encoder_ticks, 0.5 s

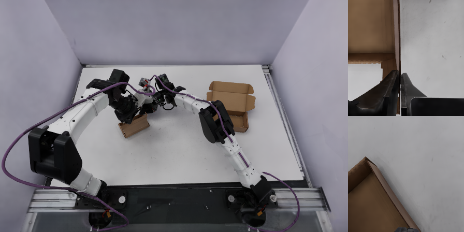R joints 38 154 127 -15 -52 -7, 408 175 45, -12 91 -40, 90 -7 -43, 0. L joints -16 92 77 -61 15 40, 299 198 144, 15 -32 -94, -85 -53 4, 1. Camera -110 9 862, 51 0 -86, 0 -100 0
2476,3797,3494,1877,1456,1967,0,1867,3095,2922,1357,2224,2501,1

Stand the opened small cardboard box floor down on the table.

2475,3806,3498,1865,1460,1960,0,1861,3084,2908,1387,2200,2479,0
